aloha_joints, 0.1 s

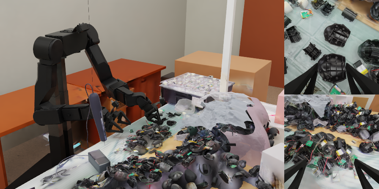R joints 5 6 -1 -106 -4 0 32, 440 -229 85, 94 -1 -35, 0 -100 3, 99. L joints 31 6 -44 66 12 59 -58, 536 36 18, 58 18 -79, 30 -95 0, 58. Camera 1032 -1606 804, -32 88 -34, 94 34 0
[0.549, 0.102, -0.760, 1.147, 0.216, 1.031, -1.016, 0.58, 0.082, 0.097, -0.010, -1.851, -0.070, -0.005, 0.554, 0.99]

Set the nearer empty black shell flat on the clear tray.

[0.563, 0.102, -0.767, 1.154, 0.204, 1.039, -1.046, 0.52, 0.082, 0.097, -0.010, -1.851, -0.070, -0.005, 0.554, 0.99]
